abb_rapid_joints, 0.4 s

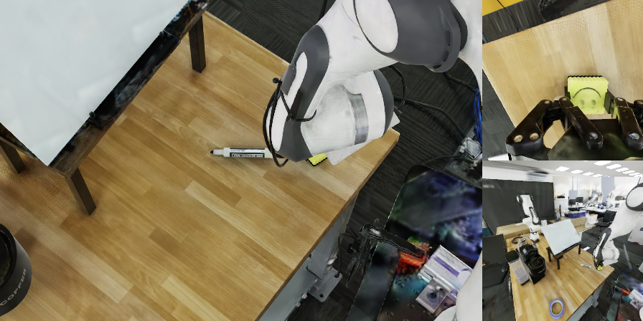R joints -34 39 -1 -139 13 179 -20, 354 -270 11, 0 0 -100, 49 87 0, 49. Camera 204 352 1173, 20 -41 -89, -90 -44 0
MoveAbsJ [-34.4,38.9,-0.5,-138.9,13.1,178.6,-20.1], vmax, fine, tool0;
g_MoveTo 48.6;

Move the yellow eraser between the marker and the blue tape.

MoveAbsJ [-33.6,35.6,-1.0,-141.0,13.1,177.2,-19.7], vmax, fine, tool0;
g_MoveTo 8.1;
